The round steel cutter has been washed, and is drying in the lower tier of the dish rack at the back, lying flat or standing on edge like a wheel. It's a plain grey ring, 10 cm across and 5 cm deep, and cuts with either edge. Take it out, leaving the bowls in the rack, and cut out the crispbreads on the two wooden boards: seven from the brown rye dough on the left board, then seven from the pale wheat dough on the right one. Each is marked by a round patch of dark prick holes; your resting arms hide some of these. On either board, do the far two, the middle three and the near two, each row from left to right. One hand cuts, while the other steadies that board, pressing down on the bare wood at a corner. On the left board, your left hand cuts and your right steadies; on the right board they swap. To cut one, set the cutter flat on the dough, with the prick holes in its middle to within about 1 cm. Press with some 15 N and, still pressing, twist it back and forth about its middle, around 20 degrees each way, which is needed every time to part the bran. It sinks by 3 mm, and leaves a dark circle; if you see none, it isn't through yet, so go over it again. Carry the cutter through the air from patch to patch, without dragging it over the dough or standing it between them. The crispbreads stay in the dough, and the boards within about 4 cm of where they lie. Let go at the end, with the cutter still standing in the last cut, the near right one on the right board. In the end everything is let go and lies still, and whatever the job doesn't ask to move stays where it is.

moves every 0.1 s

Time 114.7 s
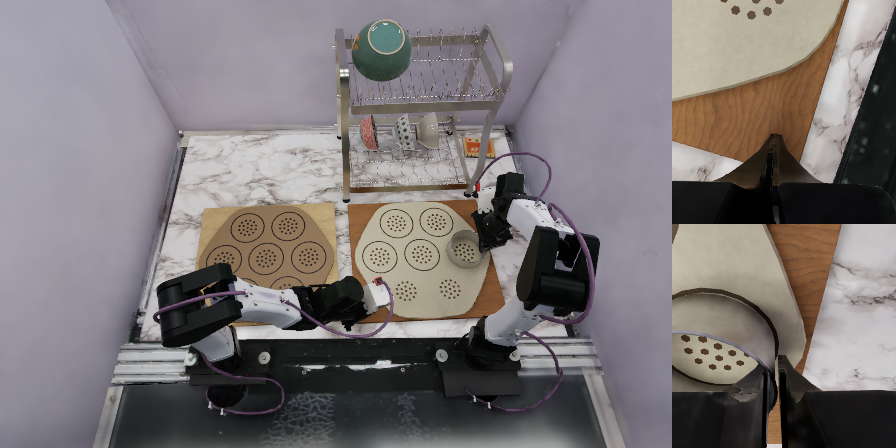C560 R602734366501597525598494519005 L521737321572565523530500405000

R500500500500500500496 L470533489495500515500
R500500500500500500496 L470533489495500515500
R499499501 L470533489495500515500
L470533490495500515500
R499507490494501500496 L470533489495500515500
R498515479489504501496 L470533489495500515500
R498522469485507501496 L470533489495500515500
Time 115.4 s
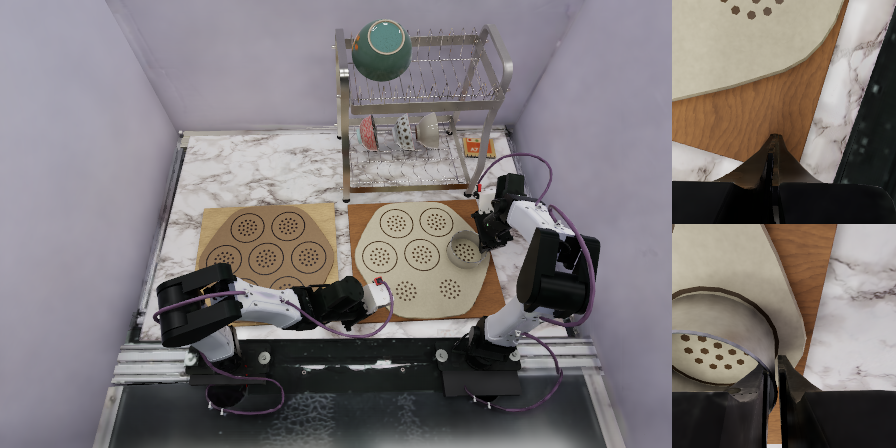C560 R602734365502597525599494516005 L521737321572565523530500405000

R497529459480510502496 L470533490495500515500
R496530457479501500496 L470533490495500515500
R495531454478492498496 L470533489495500515500
R494531459479483499496 L470533489495500515500
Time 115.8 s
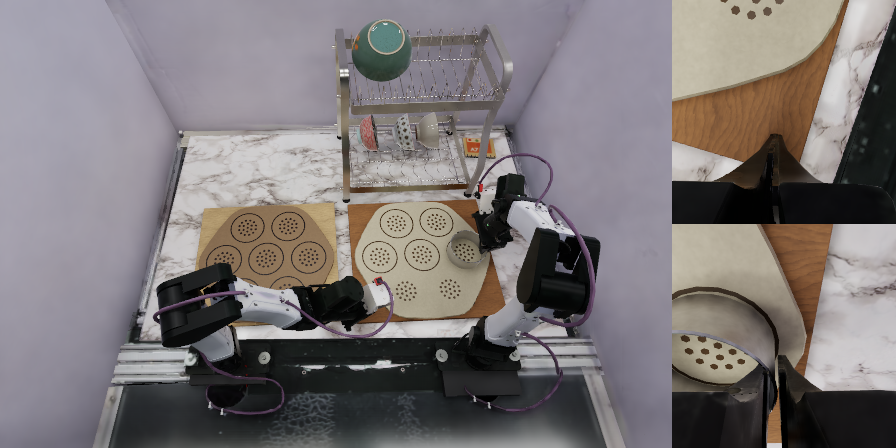C560 R602734365503597525599494514005 L521737321572565523530500405000

R495530465480477499496 L470533489495500515500
R495531467480471500496 L470533490495500515500
R494531469479468501496 L470533489495500515500
R493533468478466501496 L470533489495500515500
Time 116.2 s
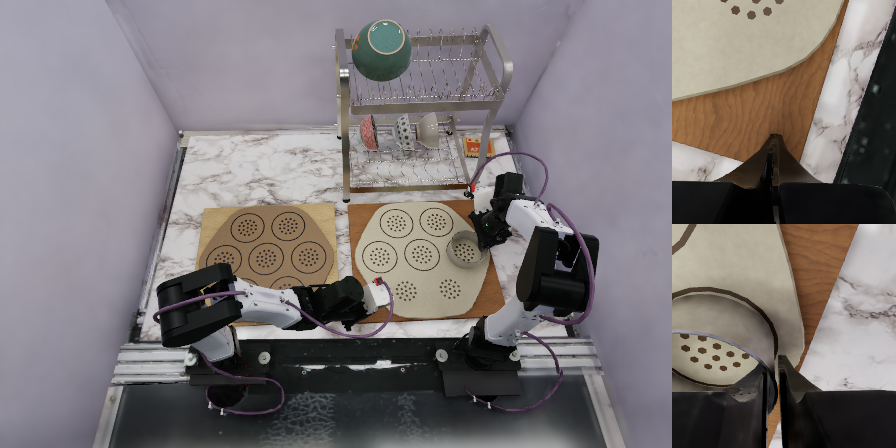C560 R601734367499596526594492533005 L521737321572565523530500405000

R493533469478466501496 L470533489495500515500
R492532470479467501495 L470533490495500515500
R492532470479467501495 L470533489495500515500
R492532470479467500495 L470533489495500515500
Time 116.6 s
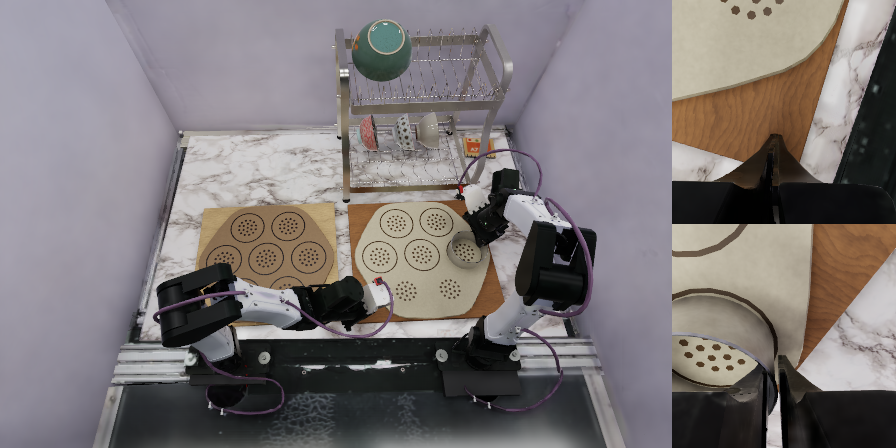C560 R600734370492597525581492557005 L521737321572565523530500405000

R492532471480467500495 L470533490495500515500
R493532470479482501496 L470533489495500515500
R494532469478498503495 L470533489495500515500
R498532464478511502495 L470533489495500515500
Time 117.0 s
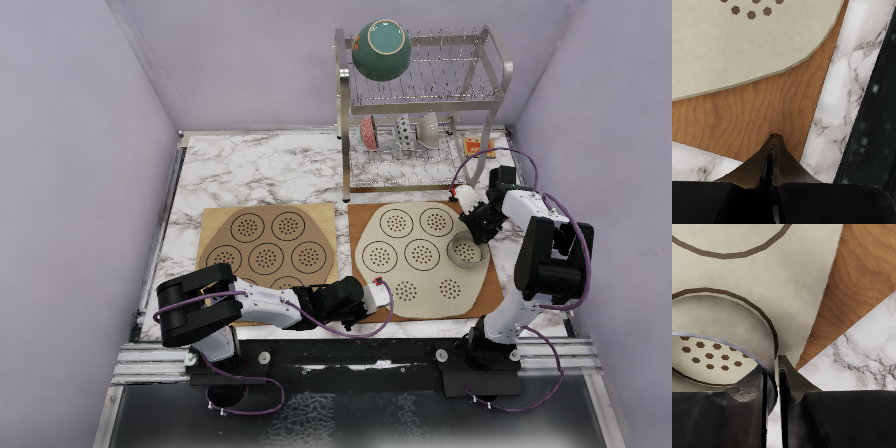C560 R598734371488597521572494570005 L521737321572565523530500405000

R500532459479519501496 L470533489495500515500
R501532457480525500496 L470533489495500515500
R502532455481528499496 L470533489495500515500
R502521468487522499496 L470533490495500515500
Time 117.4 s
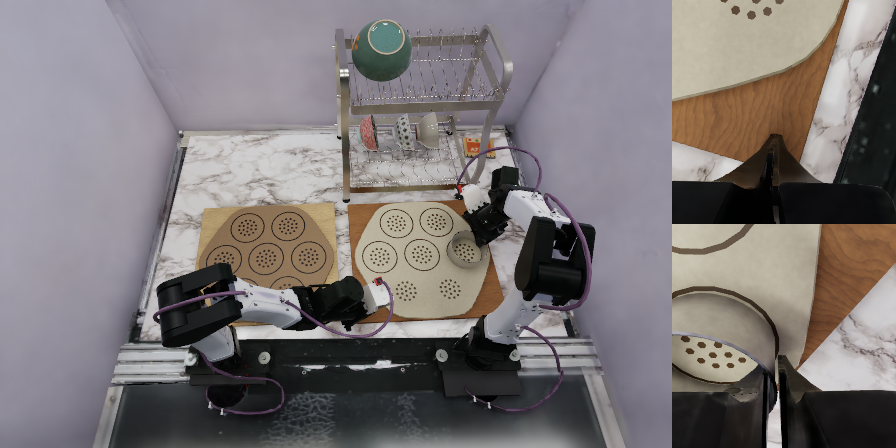C560 R600734369492597521583495555005 L521737321572565523530500405000

R502512480491516499496 L470533490495500515500
R501503491495509499496 L470533489495500515500
R502495500499506499496 L470533489495500515500
R494479495499504499496 L470533489495500515500
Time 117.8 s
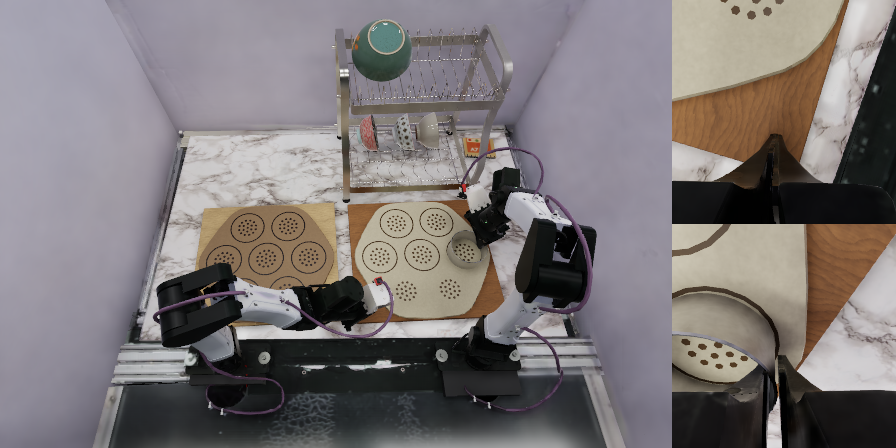C560 R600734369494597522588495548005 L521737321572565523530500405000

R485463490499503499496 L470533489495500515500
R473464483 L470533489495500515500
R464470480 L470533489495500515500
R461484476 L470533489495500515500
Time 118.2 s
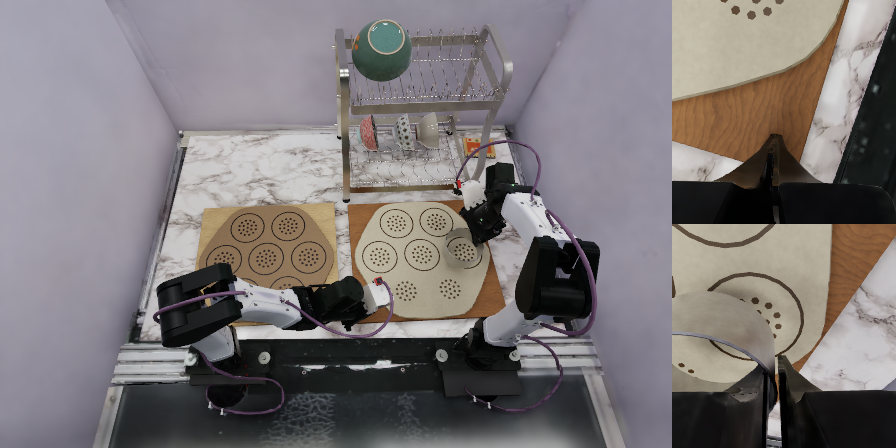C560 R592724365495597524587493548005 L521737321572565523530500405000

R472497476497503499496 L470533489495500515500
R473503474495504499496 L470534489495500515500
R472502475496504499496 L470533489495500515500
R465500474497504499496 L470533490495500515500
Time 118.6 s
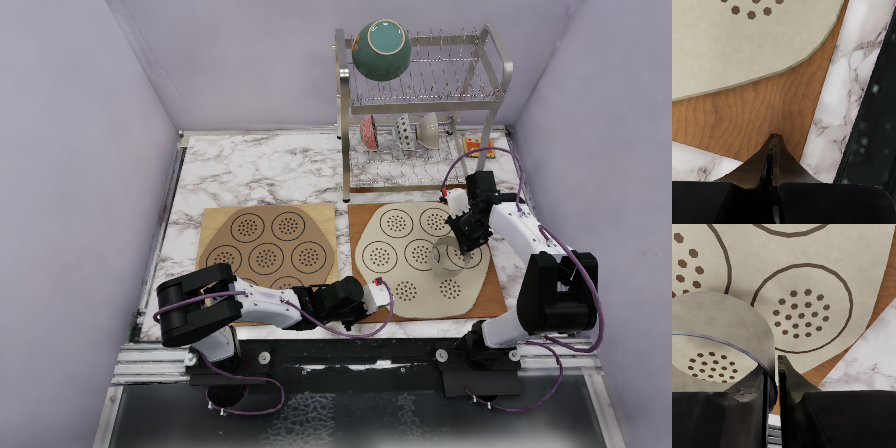C560 R583725358495598521587494549005 L521737321572565523530500405000

R473498479498504499496 L470533489495500515500
R473498480499505499496 L470533489495500515500
R473500478499505499496 L470533490495500515500
R467501473498504498496 L470533489495500515500
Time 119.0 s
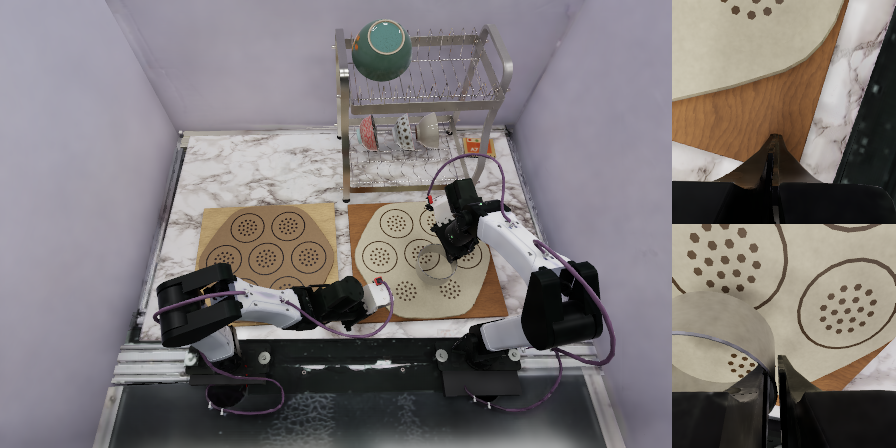C560 R573725352494598521587494549005 L521737321572565523530500405000

R473500479498503499496 L470533489495500515500
R474500481499505499496 L470533489495500515500
R474501480499506498496 L470533489495500515500
R468502475499506497496 L470533489495500515500
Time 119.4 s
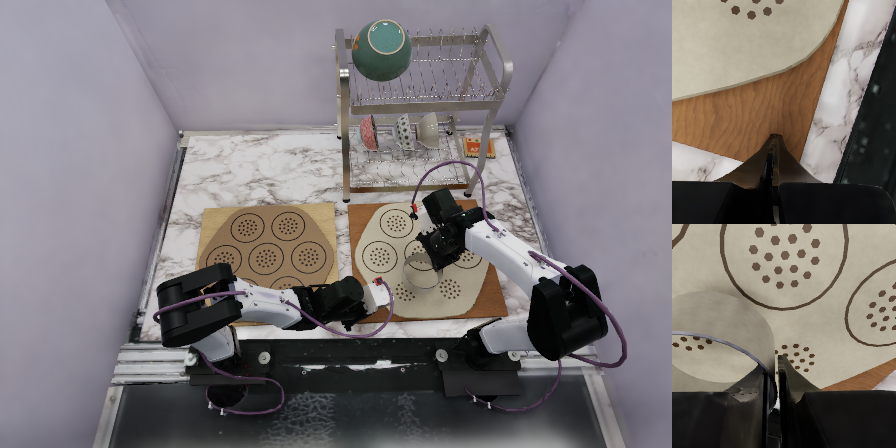C560 R563725346494598521587495549005 L521737321572565523530500405000

R472512478499504498496 L470533489495500515500
R483523485499506498496 L470533489495500515500
R496526493500507498496 L470533490495500515500
R498522502501506498496 L470533490495500515500
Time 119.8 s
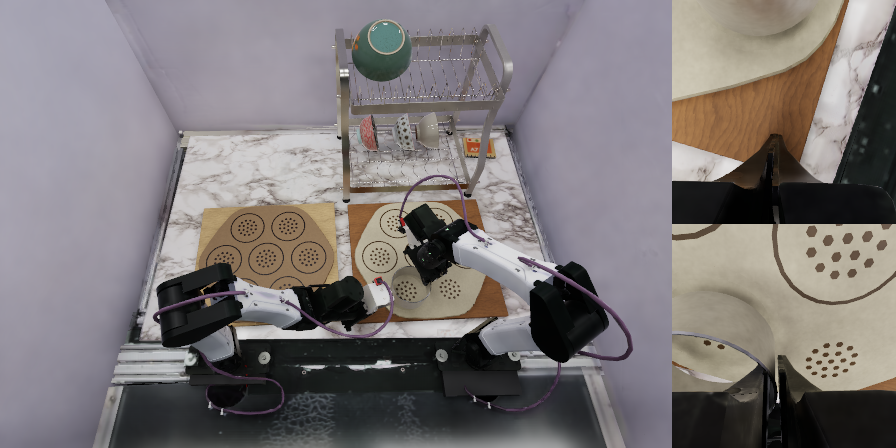C560 R557730339495598518588496548005 L521737321572565523530500405000

R497516507502504499496 L470533489495500515500
R496514508503502499496 L470533489495500515500
R498516506 L470533489495500515500
R499518504 L470533489495500515500
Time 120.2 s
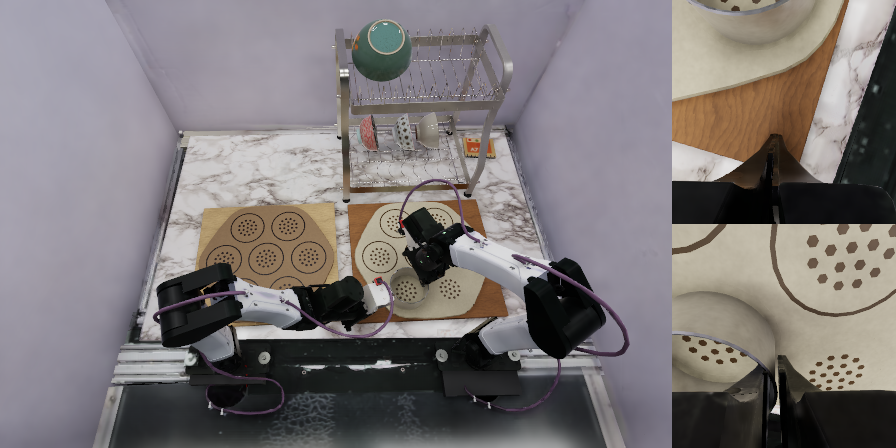C560 R557733340495598519589496546005 L521737321572565523530500405000

R502515500499501497496 L470533489495500515500
R505516496497501495496 L470533490495500515500
R507516493496501494496 L470533490495500515500
R509517491496501494496 L470533489495500515500
R511518489495501493496 L470533489495500515500
R513518486494501492496 L470533489495500515500
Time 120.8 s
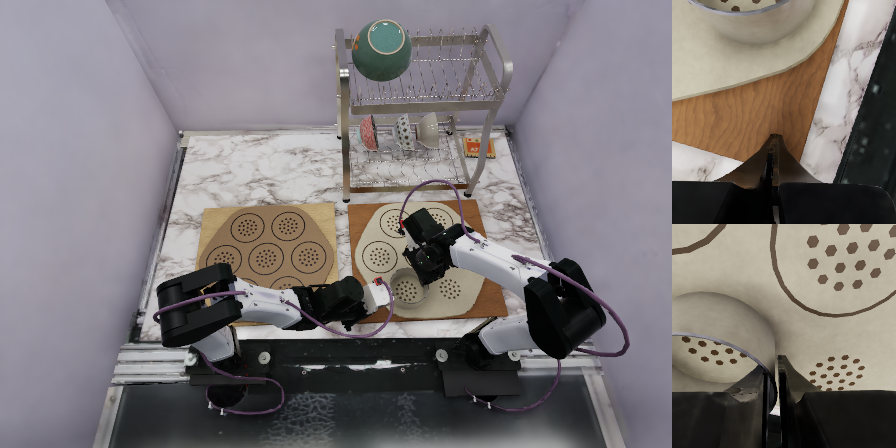C560 R557733340495598519589496546005 L521737321572565523530500405000

R514519484493501491496 L470533489495500515500
R516519482491500490496 L470533489495500515500
R516519482491500490496 L470533490495500515500
R516519482492500490496 L470533489495500515500
R516519482491500490496 L470533489495500515500
R516519482491500490496 L470533489495500515500
R516519482492500490496 L470533489495500515500
R516519482492500490496 L470533489495500515500
R516519482491500490496 L470533489495500515500
R516519482491500490496 L470533489495500515500
R516519482491500490496 L470533490495500515500
R518519478492508492496 L470533489495500515500
R519519474493515493496 L470533489495500515500
R521519471493522492496 L470533489495500515500
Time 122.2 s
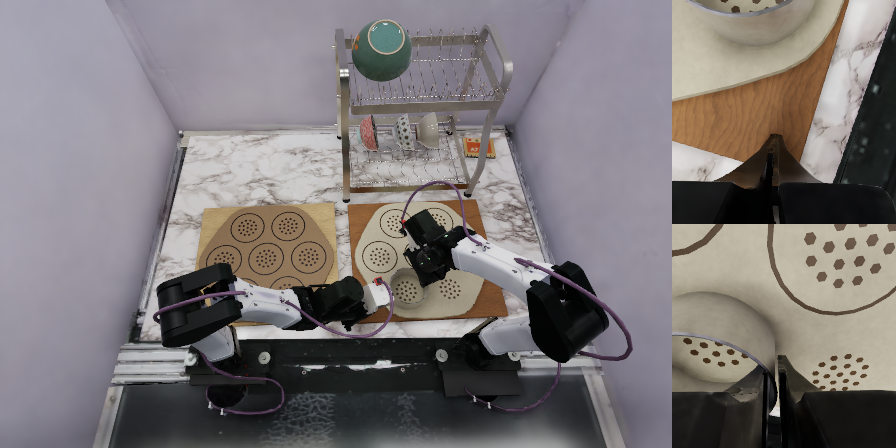C560 R557733340494597522591496541005 L521737321572565523531500405000

R523519469492527490496 L470533490495500515500
R524520465491529488496 L470533490495500515500
R526522462490530487496 L470533489495500515500
R527523462488514484496 L470533489495500515500
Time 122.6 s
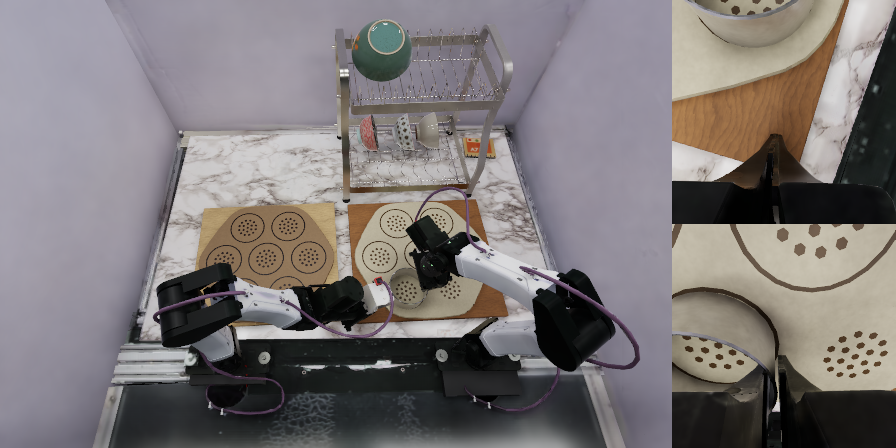C560 R558734337499597524598497517005 L521737321572565523531500405000

R527522463487499482496 L470533489495500515500
R526522468485486483496 L470533490495500515500
R526523471484478484496 L470533489495500515500
R525521476484473486496 L470533489495500515500
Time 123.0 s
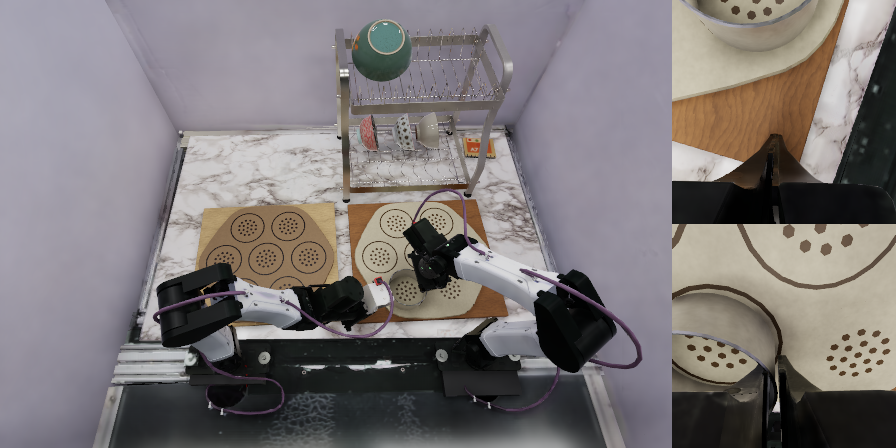C560 R557734337499597525597495523005 L521737321572565523531500405000

R525521478484470486496 L470533489495500515500
R524521479484468486496 L470533489495500515500
R523521480484468487496 L470533489495500515500
R522521480484467487496 L470533490495500515500
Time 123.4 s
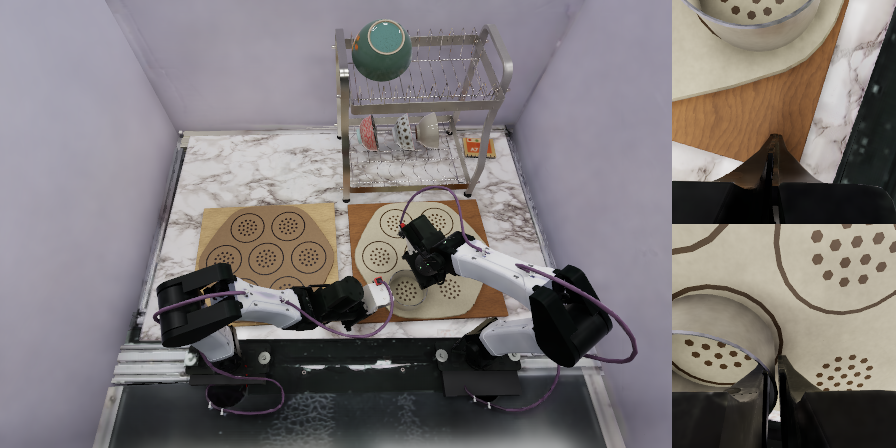C560 R556734339494597524588494547005 L521737321572565523531500405000

R521521481484467488496 L470533490495500515500
R520521481484467488496 L470533489495500515500
R519521481484467488496 L470533489495500515500
R519521480484483489496 L470533489495500515500
